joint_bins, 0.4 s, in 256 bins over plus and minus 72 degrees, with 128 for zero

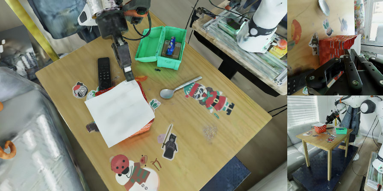R joints -9 33 -18 -79 67 94 -21, 726 -59 107, 27 80 -54, 17 51 84, 10. Camera 873 178 550, -28 -34 -90, -77 64 0

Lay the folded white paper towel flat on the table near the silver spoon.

127 125 126 135 127 121 135 1
